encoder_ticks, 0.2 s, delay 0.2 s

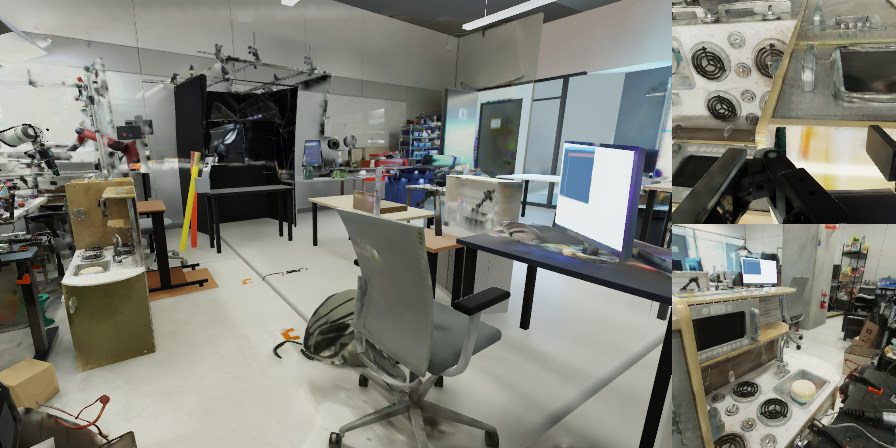R joints 21 -2 32 -117 -20 115 62, 387 400 513, 27 -16 -95, 2 99 -16, 60. Camera 920 -2489 691, 47 86 -22, 88 -48 0
2285,2021,2414,719,1823,3362,2750,60

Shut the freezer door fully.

2282,1997,2413,697,1836,3359,2735,60
